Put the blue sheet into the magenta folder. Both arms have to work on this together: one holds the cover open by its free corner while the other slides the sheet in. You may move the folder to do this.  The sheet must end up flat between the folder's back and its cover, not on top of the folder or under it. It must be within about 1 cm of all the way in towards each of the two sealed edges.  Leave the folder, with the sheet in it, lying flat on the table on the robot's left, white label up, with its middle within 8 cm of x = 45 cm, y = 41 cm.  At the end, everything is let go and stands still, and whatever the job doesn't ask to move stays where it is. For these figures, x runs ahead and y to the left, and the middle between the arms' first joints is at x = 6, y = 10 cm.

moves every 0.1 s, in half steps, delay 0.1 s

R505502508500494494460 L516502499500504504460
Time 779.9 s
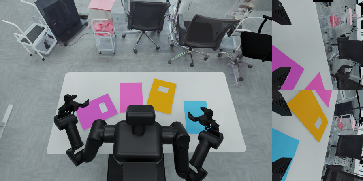C563 R617808364470557577593498537108e584785247 L393813391531557576593499463108e413798272

R509504515497490488460 L532502498501508508460
R518512529492478476460 L572506491503516518460
R523516540492468467460e604460519 L599510487506522526460
R525520548489462461463e612452530 L619512482508526528468
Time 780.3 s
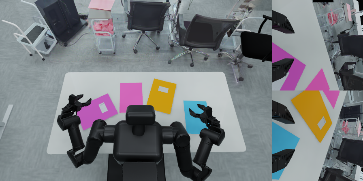C563 R620809369470562572587488547068e593782249 L402814390531559575590509456067e415797268

R527526546487462459474 L623512477508526529478
R525524548487462459485 L624514469510526529489e505462431
R523526546487462459495 L624514465512526527500e495452430
R521528547487462459500 L619520451512526525500
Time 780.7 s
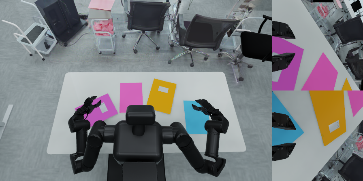C563 R626814379473576559564469570038e613773258 L425816386530560574576532444041e419792256

R521530545485464459500 L620518445514526523500
R517534543483466457500 L612522434520524521500
R515538543485466457500 L605524424523522516500e502410422
R511546539485468459500 L589540424519518513500e488414439
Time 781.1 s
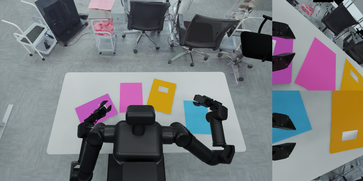C563 R630819388485588545533462586037e627763271 L447818376531554578558554440040e421780242

R512552533485470463500 L581548426515518511500
R508558524488476473500 L556552446509512507500
R507562518492484478500 L537554463504508504500
R504548506495492488500 L519540483e476496508
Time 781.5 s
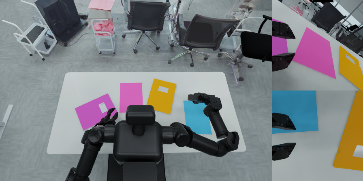C563 R632832396501593536506464593037e634754284 L461828364535547581547566441040e419769234

R502530500498496496500 L509530491e475498512
R502512500 L504514496
R500504500 L502506498
hold
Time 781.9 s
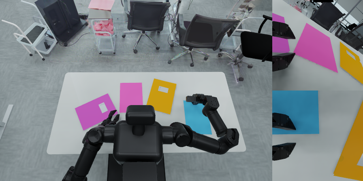C563 R632835395502594535504465594037e635753286 L462832362536547580546566440040e417769235

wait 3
R502502502 L500504502
R502506502 L500506502
R502510500 L502508502
R500510500 L502508500
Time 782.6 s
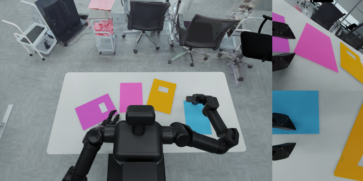C563 R633836396502594535504465594037e635753287 L462833362536547580546566440040e417769235

R500508500 L502508500
R500508500 L502506502
R500506500 L502504502
R500506498 L502504500
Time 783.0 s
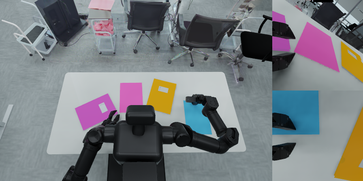C563 R633838396502594535503465594037e635753287 L462834363536548580547565440040e416770236

R500504500 L502504500
R500506500 L502504500e490500505
R500504500 Le490500505
R500504498 L502504500
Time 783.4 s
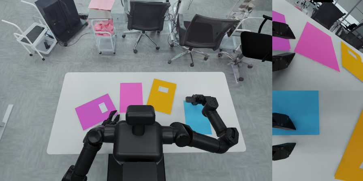C563 R633839396502594535503465594037e635753288 L463835363536547580546566441040e416770236

R500504500 L500506500
R500506500 L500506500
R500506500 L500508498
R500506498 L500510496
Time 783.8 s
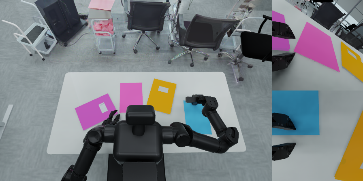C563 R633839396502594535503465594037e636753288 L463835363536546581547566441040e415771237

R500500500 L500500500
L500500500500500500500
hold
hold
